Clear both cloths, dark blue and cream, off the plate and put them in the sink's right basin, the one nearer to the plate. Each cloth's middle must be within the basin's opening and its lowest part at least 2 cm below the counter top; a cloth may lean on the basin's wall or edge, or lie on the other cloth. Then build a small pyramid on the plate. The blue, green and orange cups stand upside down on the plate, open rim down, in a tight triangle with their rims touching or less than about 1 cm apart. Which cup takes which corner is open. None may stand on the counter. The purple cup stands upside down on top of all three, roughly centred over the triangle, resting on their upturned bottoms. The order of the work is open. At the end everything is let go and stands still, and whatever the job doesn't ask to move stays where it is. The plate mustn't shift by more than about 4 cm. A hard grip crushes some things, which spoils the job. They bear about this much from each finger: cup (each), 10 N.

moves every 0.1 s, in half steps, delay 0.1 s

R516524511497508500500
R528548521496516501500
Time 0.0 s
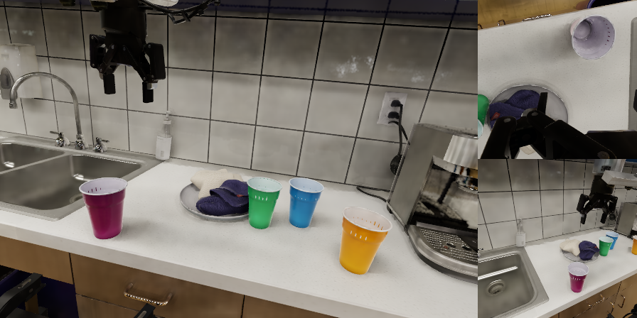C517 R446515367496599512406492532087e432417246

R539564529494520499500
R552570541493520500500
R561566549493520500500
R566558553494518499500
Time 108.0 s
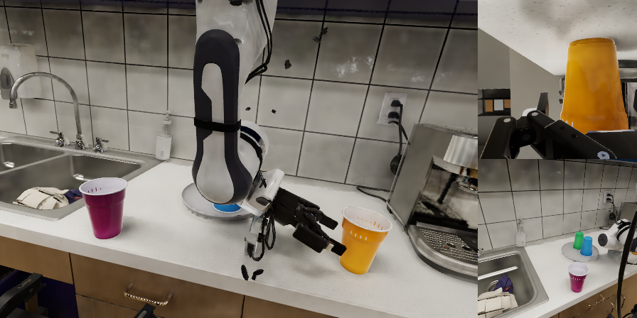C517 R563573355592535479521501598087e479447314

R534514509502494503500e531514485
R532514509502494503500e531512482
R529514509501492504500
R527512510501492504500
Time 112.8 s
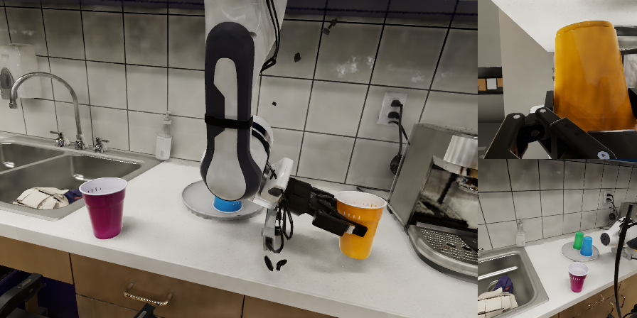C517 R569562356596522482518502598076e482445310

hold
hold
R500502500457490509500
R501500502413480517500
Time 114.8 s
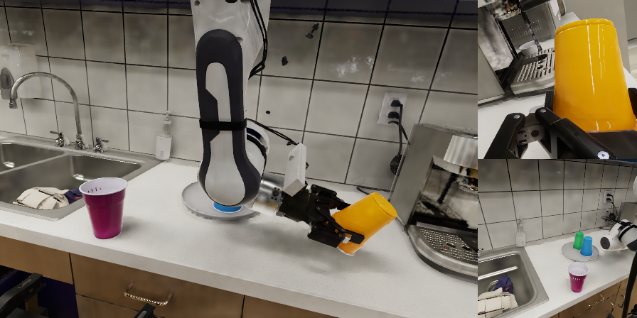C517 R569564356597518483479520404076e475447318

R491538504473498510500e485520531
R492546503488502507500e488528534
R495542504495502506500
R496534508496504505500
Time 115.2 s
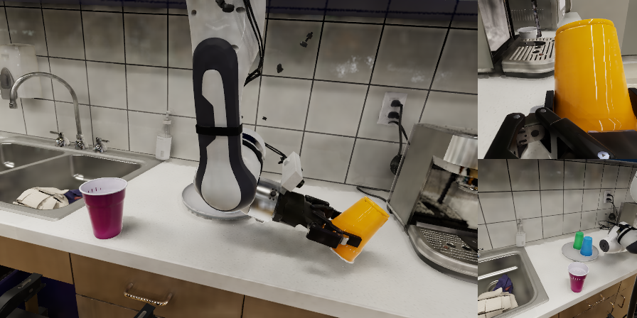C517 R567569355597519483483501402076e475449320

R496526508501504504500
R496520508501506504500
R498514507502506503500
R495510506502506503500
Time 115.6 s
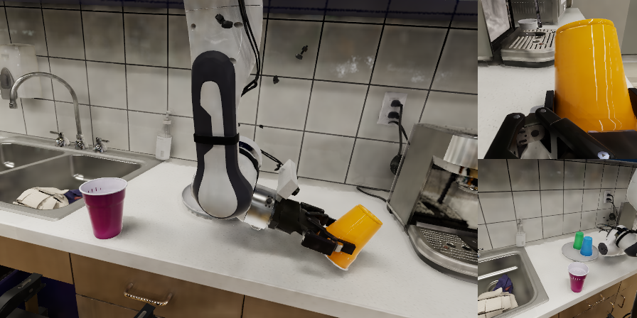C517 R566573356597520483483499401076e475452322

R492508506
R486508505
R488506504
R492504503
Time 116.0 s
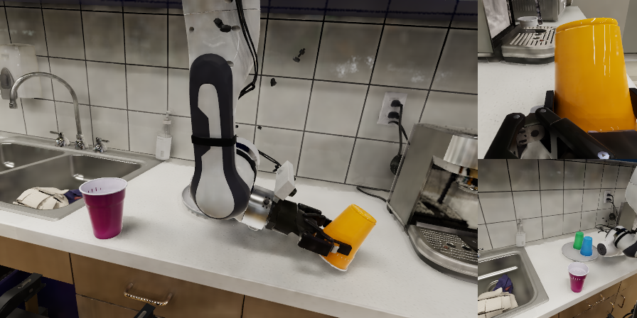C517 R564574357596520483483499401076e475452323

R496502501
hold
hold
R490504503504506509511
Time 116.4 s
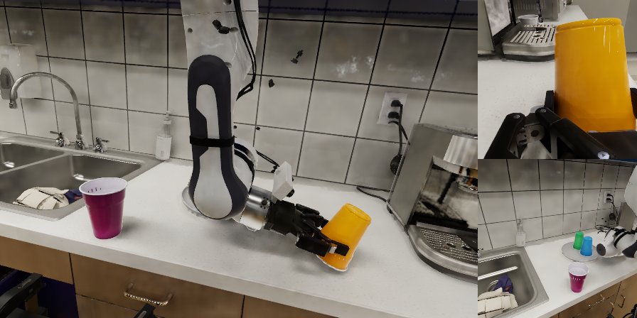C517 R564575357596521483483499402076e474453323

R482508506506504518511
R479510508507502522508
R484502505504500519500
R485496503503500518500
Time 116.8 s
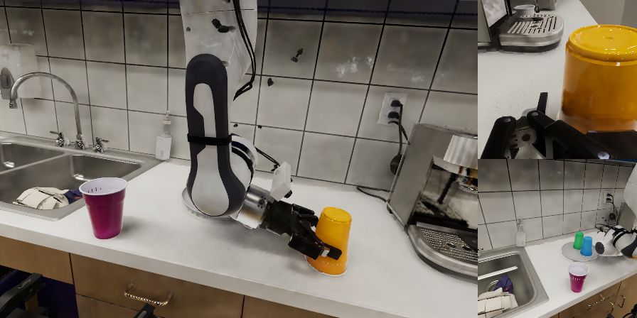C517 R561577358595526482481500402087e474452323

R484494499501500519500
R480496497501500522500
R476496495501500524500
R477494492499500523500
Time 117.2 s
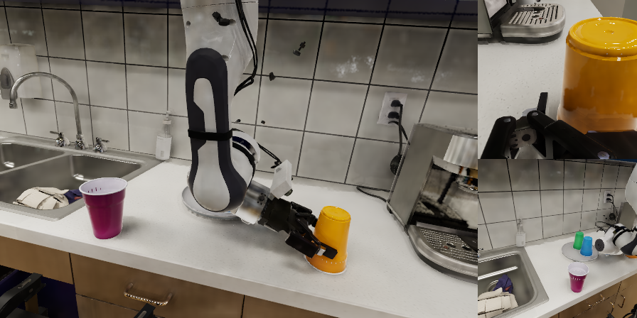C517 R560579359593533482481501402087e474451322

R480490493500500517500
R484488492499498513500
R486490491498498511500
R487490489497498510500
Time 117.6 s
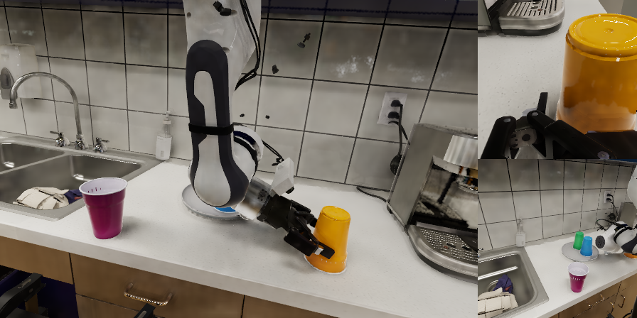C517 R559579359591538482480501402087e474449321

R488490491499498508500
R491488492499500506500
R494490495
R496494498
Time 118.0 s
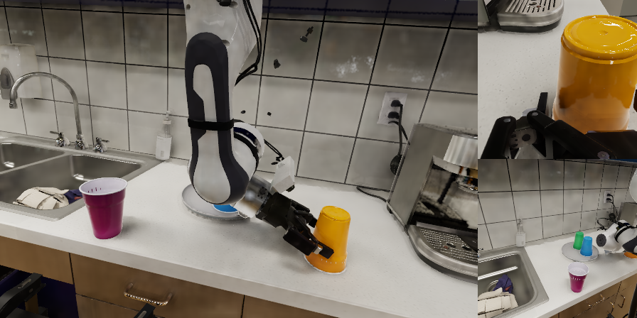C517 R558578358590540483481500402087e474447319

hold
hold
R500504500
R503504500
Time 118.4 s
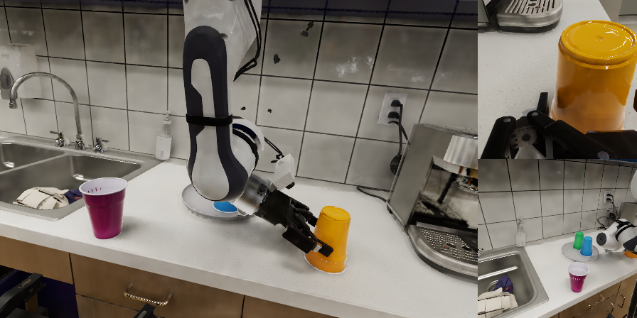C517 R557577358590541483481500402087e473446318

R503504500
R503504500
R503504500
R503504500
R503504500
R503504500
R510502500500500500489
R519500499500500500489
R519504499500500500492
R517508503
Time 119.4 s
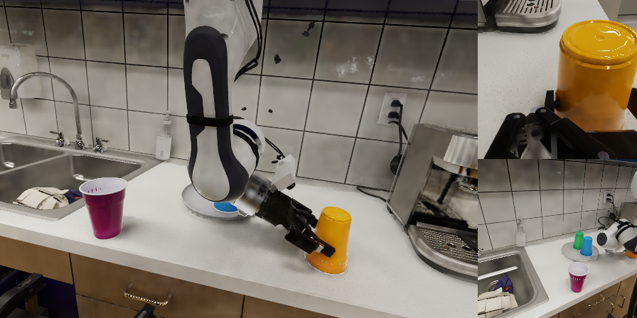C517 R557577357589541482480500402076e473446318

R513514508
R510520510
R508522511
R509522513
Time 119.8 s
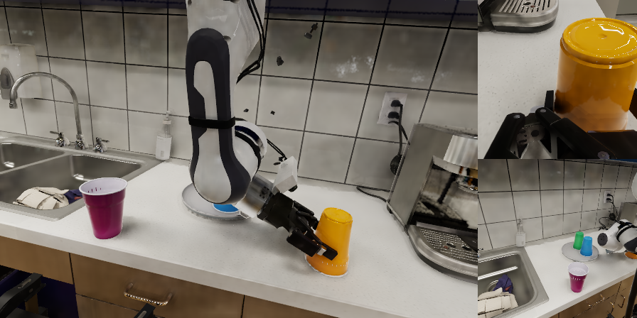C517 R558578356589541481479499402076e474446318

R509520513
R509520513
R508520511
R508518511
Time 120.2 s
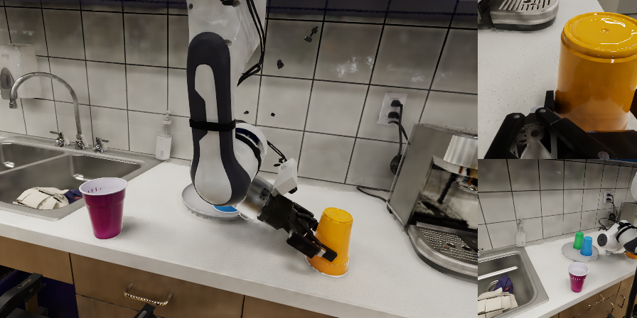C517 R558579357589541481479499402076e475447319

R507518510
R507518510
R507494510
R505468506
R502438506
R501408504
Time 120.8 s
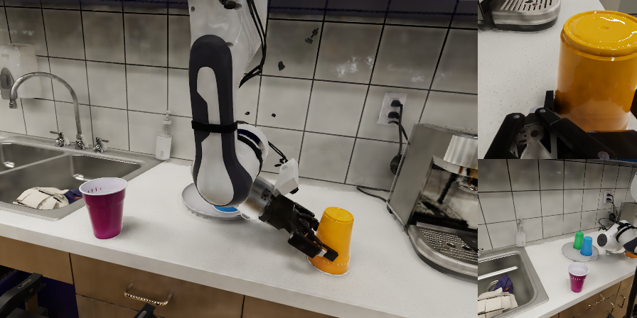C517 R559579357589541481480500402076e475447319

R501412502
R495426494
R490448483
R486464478
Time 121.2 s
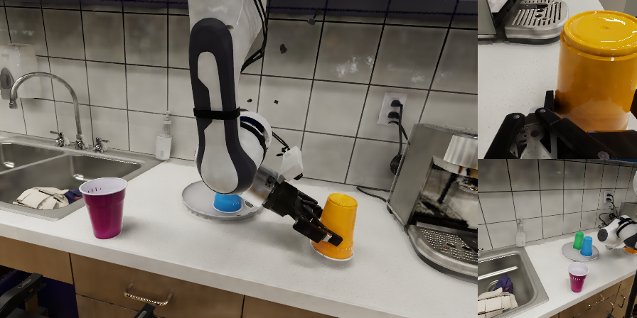C517 R561572360590540483481501402076e473444317

R487470479
R489472481
R489470486
R493474490
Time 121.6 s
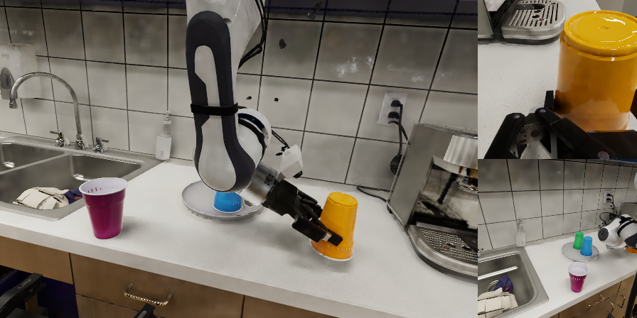C517 R560571359590541483481500402076e472442315

R496482495
R499492498
hold
R501506502
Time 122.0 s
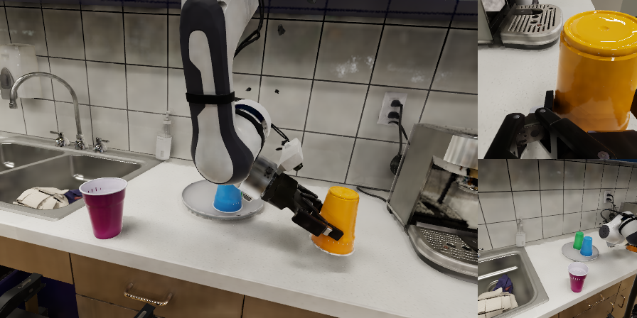C517 R559567357589541483481500402076e471440313

R502506503
R502506503
R502506503
R502506503
R502506503
R502506503
R504506505
R504504505
R504502505
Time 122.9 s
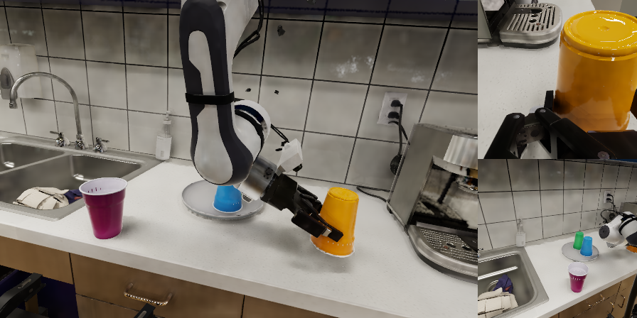C517 R559568357589541482481499402076e471440313

R504500505
R504500505
R502500503
R496452505
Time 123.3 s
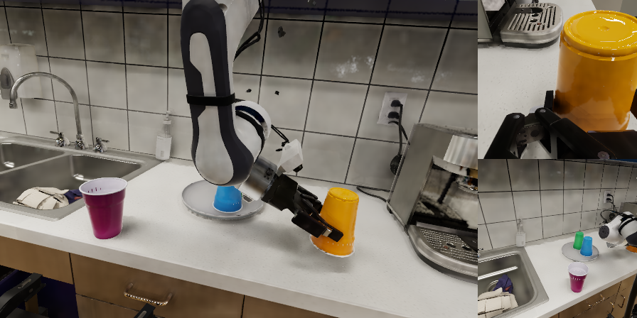C517 R559568358589541482481500402076e471440313

R488404507500504500500
R466366518
R444340529499504498500
R414342538
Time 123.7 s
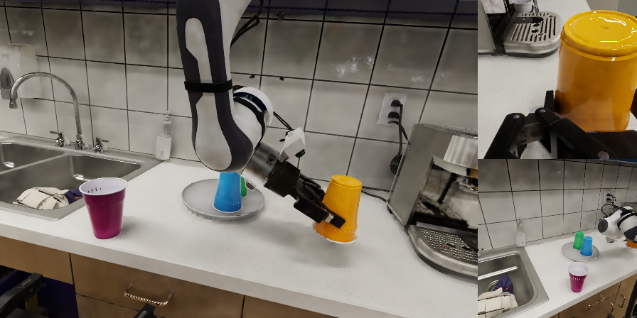C517 R560562359589542480478500402076e469437312

R393354537498502497500
R390384529496504498500
R397410522495504496500
R409428518495504496500
